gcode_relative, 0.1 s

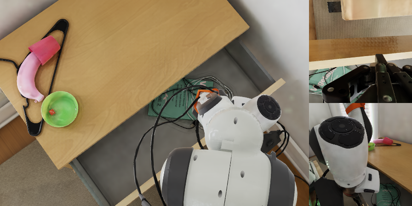R 178 -251 41, 2 28 -96, 4 96 28, 0. Camera 205 -2 1398, 15 -13 -98, -65 -76 0

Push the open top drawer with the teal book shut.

G91 G1 X-1.1 Y0.2 Z-12.4 A0.2 B0.1 C-0.2 S0.0
